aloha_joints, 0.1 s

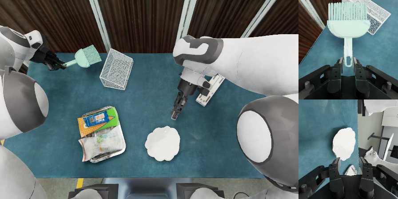R joints -4 20 7 -122 23 95 53, 371 -126 141, -69 38 -62, -63 10 77, 45. L joints -3 31 29 -103 -49 122 70, 632 418 146, 19 -39 -90, -89 -45 1, 21. Camera 138 -15 843, 39 0 -92, -1 -100 0
[-0.048, 0.547, 0.498, -1.802, -0.861, 2.130, 1.227, 0.24, -0.062, 0.353, 0.124, -2.126, 0.397, 1.658, 0.928, 0.53]

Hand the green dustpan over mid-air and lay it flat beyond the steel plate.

[-0.104, 0.467, 0.496, -1.924, -0.856, 2.199, 1.233, 0.05, -0.047, 0.255, 0.153, -2.168, 0.412, 1.717, 0.859, 0.65]
